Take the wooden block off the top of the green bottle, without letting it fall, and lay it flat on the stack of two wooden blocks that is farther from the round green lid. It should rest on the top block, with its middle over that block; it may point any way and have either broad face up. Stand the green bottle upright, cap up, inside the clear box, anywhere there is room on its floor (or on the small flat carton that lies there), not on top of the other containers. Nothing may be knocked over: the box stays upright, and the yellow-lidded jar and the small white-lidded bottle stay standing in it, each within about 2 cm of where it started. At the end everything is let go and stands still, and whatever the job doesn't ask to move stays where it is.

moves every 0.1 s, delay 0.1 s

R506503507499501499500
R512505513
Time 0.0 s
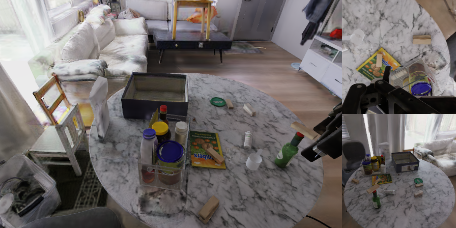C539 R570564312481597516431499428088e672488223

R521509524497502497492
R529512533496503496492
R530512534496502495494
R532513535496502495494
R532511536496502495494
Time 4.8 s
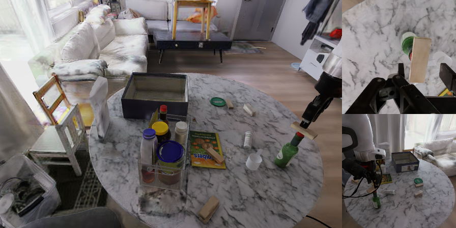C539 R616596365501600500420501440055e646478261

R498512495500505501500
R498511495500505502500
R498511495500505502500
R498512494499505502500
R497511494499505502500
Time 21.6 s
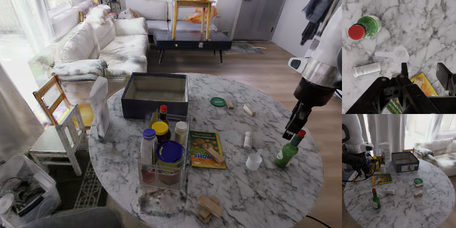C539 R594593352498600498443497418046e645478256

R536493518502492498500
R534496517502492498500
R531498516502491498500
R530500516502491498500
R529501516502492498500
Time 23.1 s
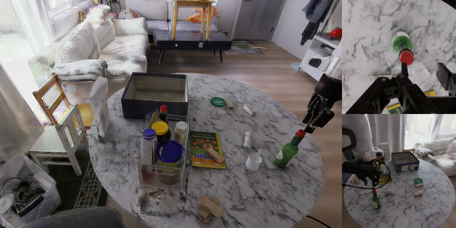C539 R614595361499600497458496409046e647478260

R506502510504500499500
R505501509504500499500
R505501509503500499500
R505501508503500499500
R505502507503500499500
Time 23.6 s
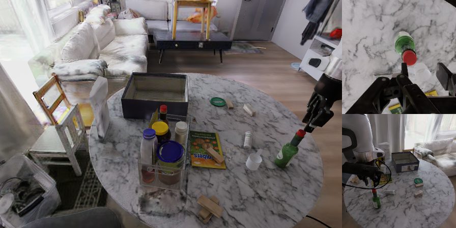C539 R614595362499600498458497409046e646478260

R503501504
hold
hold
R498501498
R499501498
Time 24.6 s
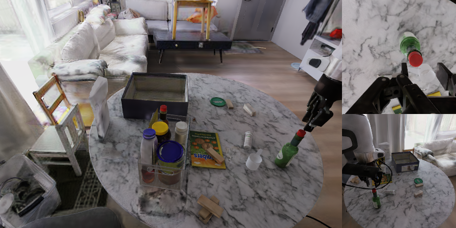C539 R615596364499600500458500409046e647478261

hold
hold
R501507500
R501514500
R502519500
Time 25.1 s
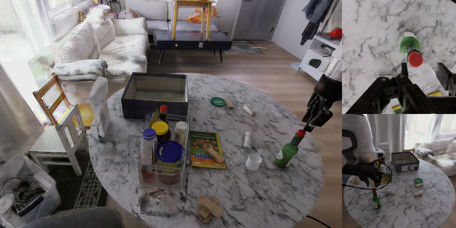C539 R615597364499600500458500409046e646478261

R502518501
R501517502
R500515502
R500514502
R500513502
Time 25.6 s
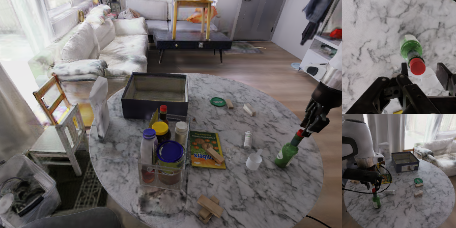C539 R616602364500600501457501410046e645478263

R500513502
R499512502
R499510502
R498508502
R498505502
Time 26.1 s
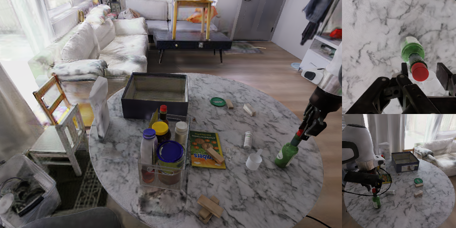C539 R617605364501600501457501410046e644479265

R498504502
R498503502
R498502502
R498502502
R498502502
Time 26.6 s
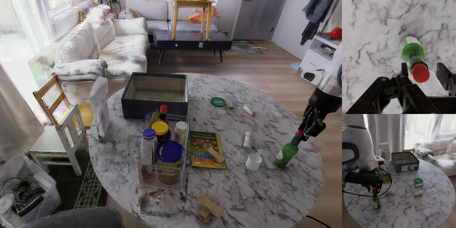C539 R616606364500600500457500410046e644479265

R499501502
R499500502
R499499502
R500498502
hold
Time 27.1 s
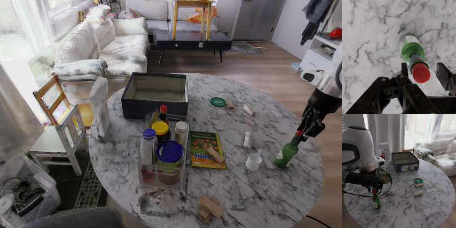C539 R616606364499600500458500409046e643479266

hold
hold
R500500499499500499460
R500500499499500499460
R500500499499500499460
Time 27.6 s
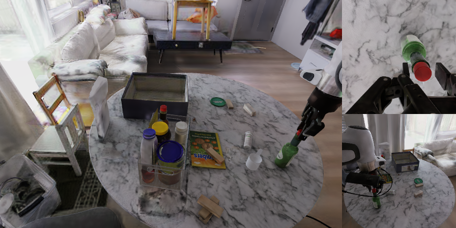C539 R616606365499600501458500409034e643479266

R500500498499500499467
R500499498499500499476
R500499498499500500476
R501499498499500500477
hold
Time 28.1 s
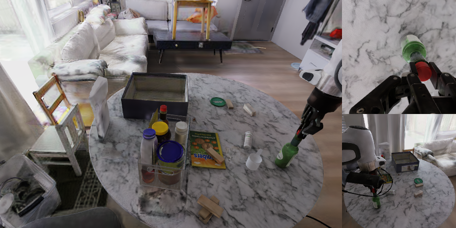C539 R616606364500600500458500409024e643479266

hold
hold
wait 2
R500487500
R500475500
R490456502
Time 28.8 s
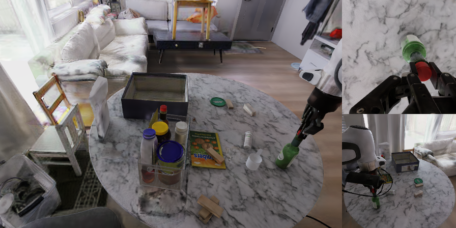C539 R616605364500600498458498409024e643479265

R481439504
R463436505
R449440506
R445455506
R447469507502501498490
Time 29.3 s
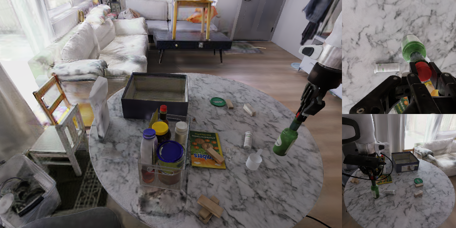C539 R605587366498600498459498409024e645478262

R452478508501501498490
R467488509
R467491511500499499490
R463492512500497499490
R455491512500495500490
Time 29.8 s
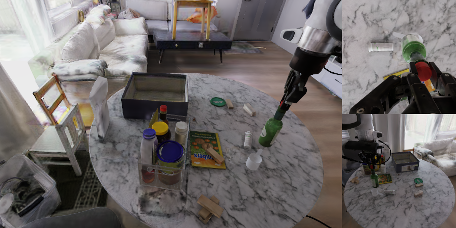C539 R590579367500600500462500408024e641479264

R462493510500496500490
R460493510500496500490
R459493510500496500490
R454491511500495500490
R462493510500496500490
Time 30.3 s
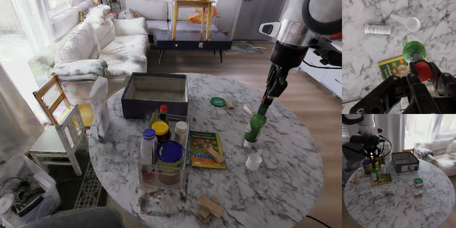C539 R574576369500600500469500405024e635480269

R460493511500496500490
R458493511500496500490
R453492512500495500490
R461493510500496500490
R459494511500495500490
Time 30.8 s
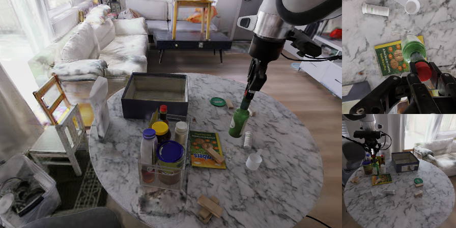C539 R560573371500600500476500403024e628483275

R457494512499495501490
R452493513499494501490
R461495511500495501490
R459496512500494500490
R456497512500494500490
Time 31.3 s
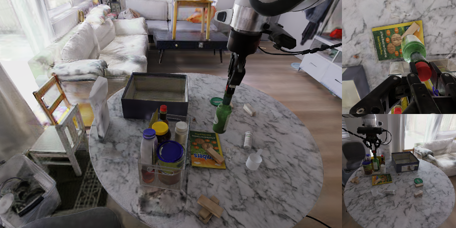C539 R546571373500600500483500402024e620487280

R451496513500494500490
R460497512500495501490
R458499513
R456499513
R451499514
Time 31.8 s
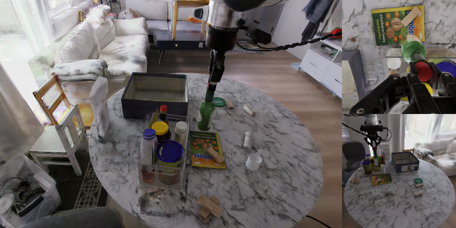C539 R532570375501600500489500401024e612493286

R459499512
R458501512
R460502512
R461501512500503501490
R463501511500503501490
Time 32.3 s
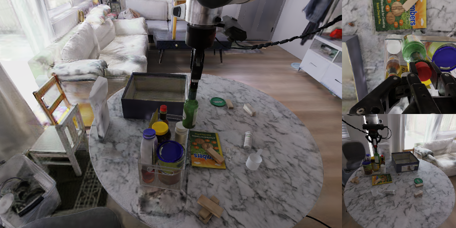C539 R519570377501600499491499400024e603502292

R468501511500503501490
R476501509500503501490
R480501509501503501490
R482500508501503501490
R483500507501503502490
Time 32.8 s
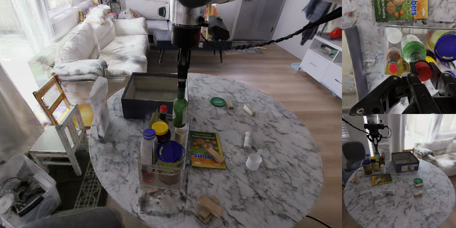C539 R512571379501600499491499400024e597511296

R483500506501503502490
R484500506500503501490
R485501506500503501490
R485501506500503501490
R488502506501503502490
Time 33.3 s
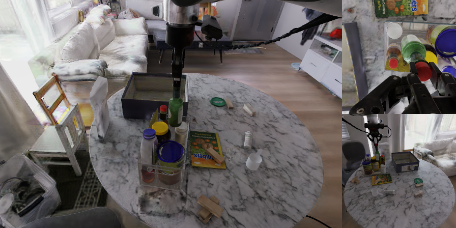C539 R509570379502600499491499400024e594516298

R490501506501503502490e495514506
R493500505501503502490
R495499504501503502490
R496499504500503502490
R497499504500503501490
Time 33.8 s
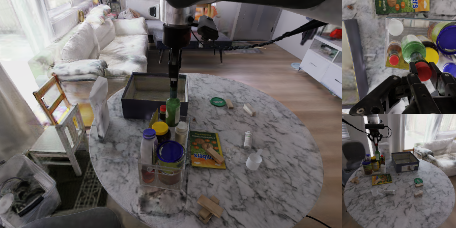C539 R507571380501600499490500400024e593520300

R497500504
R498501503
R499501503e500501501
hold
Re501496498
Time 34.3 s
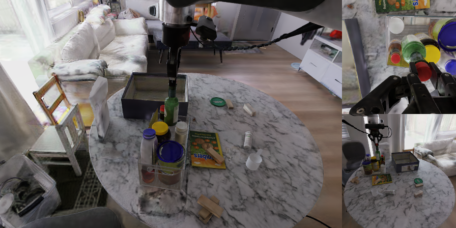C539 R506571381500600499488499401024e592522301

Re502494497
Re502493497
Re502493497
Re502493497
Re502493497
Re502493497
Re502493497
Re502493497
Re502493497
Re502493497
Re502493497
R500505500e503492497
R501510501e503492497
R501516502e504490496
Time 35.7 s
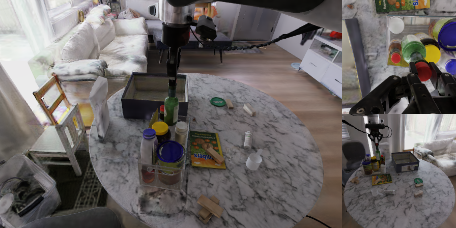C539 R506571381500600499488499401024e592522301

R500519503
R499520504
R499520503
R500519503
R500518502
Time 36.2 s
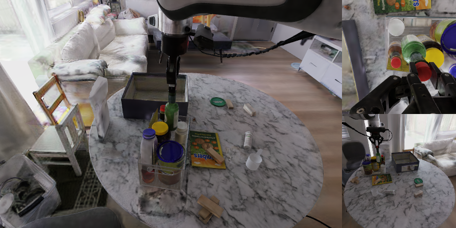C539 R506579381501600498488498401024e592522301

R501517501
R501516500
R502518499
R502521498
R503523498
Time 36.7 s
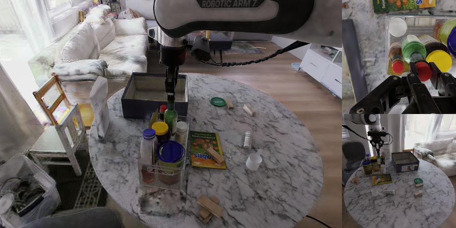C539 R505587382501600498487499401024e592522301

R503525498
R503525498
R503524498
R502516497
R502514497
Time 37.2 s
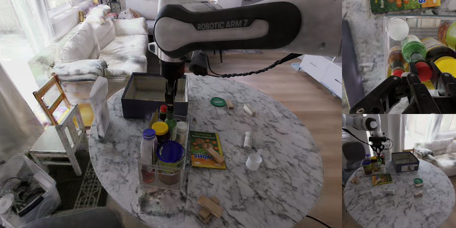C539 R505596382501600498487498401024e592522301

R502512498
R502512498
R502510498
R501508498
R501507498
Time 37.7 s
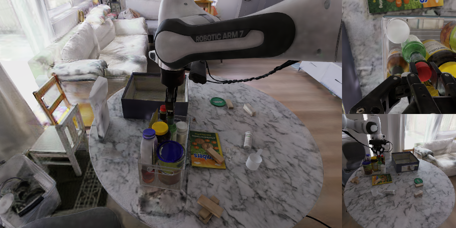C539 R506602382502600498487498401024e592522301

R500507499
R500508499
R500508499
R500506499
R500504500
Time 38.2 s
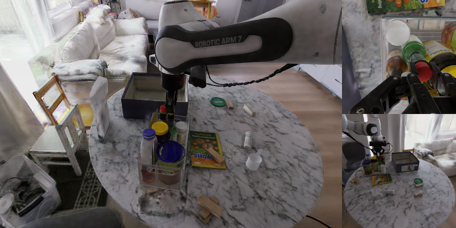C539 R506605382502600498487498401024e592522301

R499501500
hold
hold
hold
hold
R502501498
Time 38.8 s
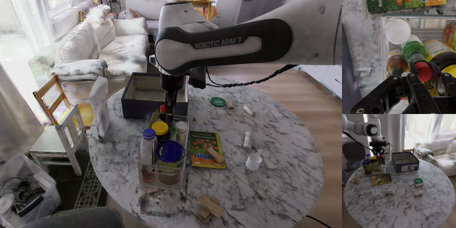C539 R505605382501600499487499401024e592522301

R502501499
R501501499
hold
hold
hold
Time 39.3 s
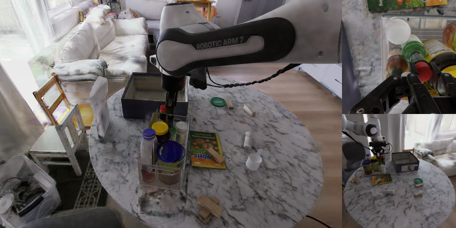C539 R506605382500600500488500401024e592520300

R501501500500500500517
R501501499500500500517
R501501500500500500517
R500499500500500500510
R500497501
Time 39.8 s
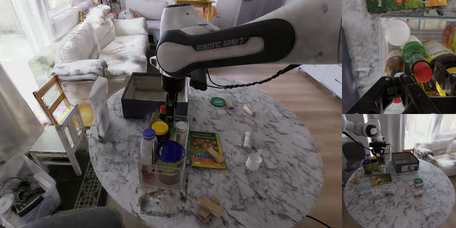C539 R506606381500600499488499401041e592520300

R499497501
R499487501
R499478501
R503461500500500500505
R506448499500500499505
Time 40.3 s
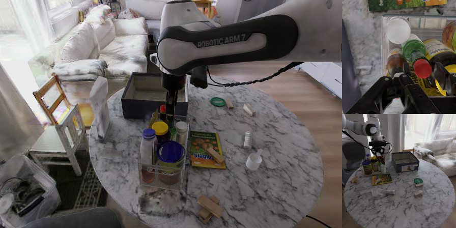C539 R506601382499600500488500401042e593518299

R513441497499500499515
R518440496499500499511
R519451496499500498513
R518463496498500498505
R513481497
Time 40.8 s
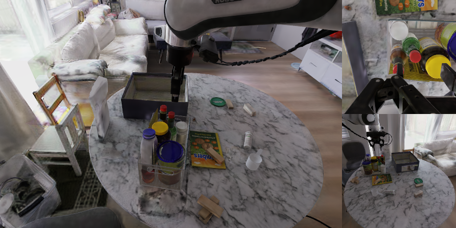C539 R510580381499600502488501401062e597512297

R509494498
R506502499
R504504499
R504504499
R504503500
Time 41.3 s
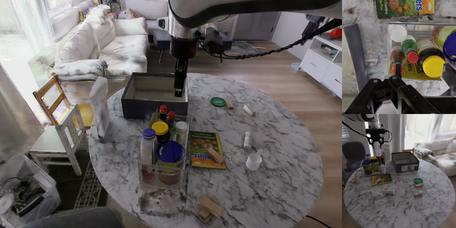C539 R511578381499600501488501401062e598510296

R502502500
R501502501
R498501501
R497501501
R496500501
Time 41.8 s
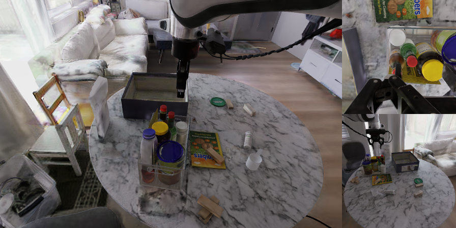C539 R513579380501600499488499401062e598510296

R497500502
R498499502
R499499502
hold
hold
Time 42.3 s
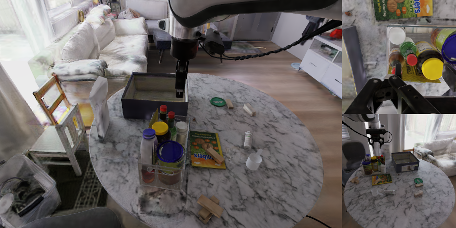C539 R512579381500600499488499401062e598511297

hold
hold
hold
hold
hold
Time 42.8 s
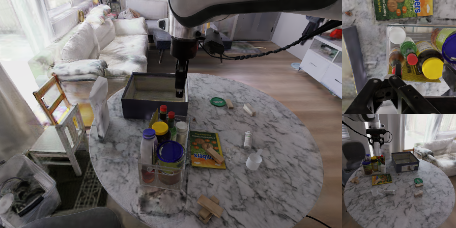C539 R512579381500600499488499401062e598511297

hold
hold
hold
hold
hold
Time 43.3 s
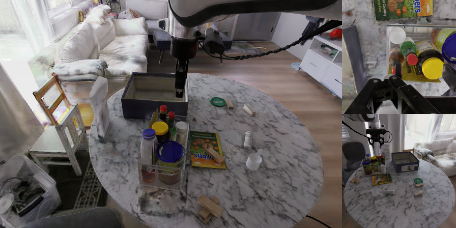C539 R512579381500600499488499401062e598511297

hold
hold
hold
hold
hold
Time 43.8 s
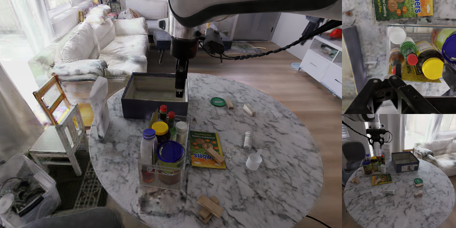C539 R512579381500600499488499401062e598511297

done
